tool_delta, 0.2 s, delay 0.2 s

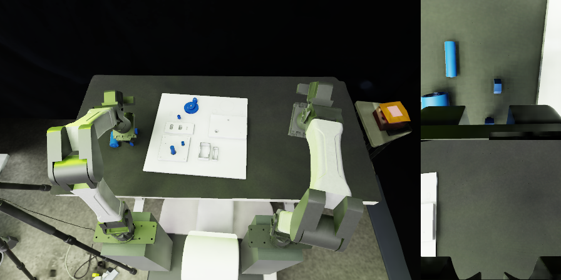R 278 710 453, 11 83 55, 98 0 -21, 29. L -318 850 515, -1 92 38, 100 -1 4, 10. Camera 878, -1 85 52, 100 1 0

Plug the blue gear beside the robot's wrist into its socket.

R500500500500500500499 L531540466501500505490
